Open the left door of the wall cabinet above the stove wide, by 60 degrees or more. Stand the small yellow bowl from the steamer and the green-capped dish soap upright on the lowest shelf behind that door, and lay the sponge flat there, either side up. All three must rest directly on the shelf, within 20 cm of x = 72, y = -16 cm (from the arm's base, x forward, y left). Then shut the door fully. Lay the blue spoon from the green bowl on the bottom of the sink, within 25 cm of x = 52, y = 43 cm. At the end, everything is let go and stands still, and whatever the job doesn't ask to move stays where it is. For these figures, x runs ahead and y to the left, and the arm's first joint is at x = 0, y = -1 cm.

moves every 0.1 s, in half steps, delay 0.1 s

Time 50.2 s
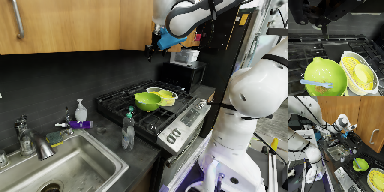C525 R517533451505584554417533455088e606454344

R375556528532510491500e352476564
R362568519530506495500e348484565
R351582506528500500500e347496567
R346596493524496505500e347506567
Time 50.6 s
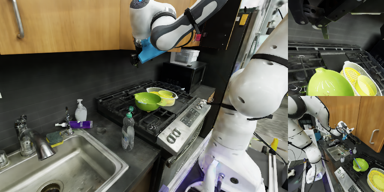C525 R499542452511572568417544467088e586450352

R342608481520492510500e349516567
R342620466516490513500e351526566
R343630451512488518500e357536564
R345638435506488522500e362546562
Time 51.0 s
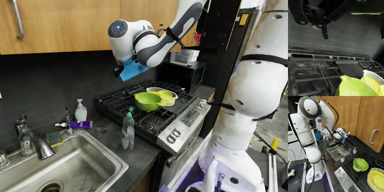C525 R480556447506565576416544468088e569450359

R351644420499486523500e367552559
R359648406494486526500e375560556
R369646395490486526500e383564553
R381644388485488526500e391568547
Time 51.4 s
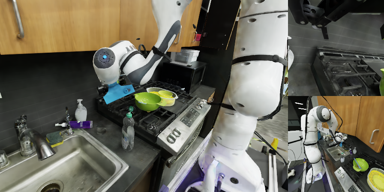C525 R458579431490564576414534461088e549457367

R394640383481490527500e401570545
R404632383479490526500e408572541
R417624383477492525500e418570539
R428612388476494523500e428568534
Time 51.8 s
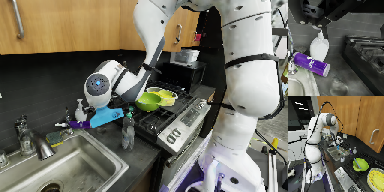C525 R444599412476568569414518452088e536466372

R439600394475496520500e436564531
R446586403476498518500e446560528
R453574417479498515500e454554523
R461560431482500512500e462546520
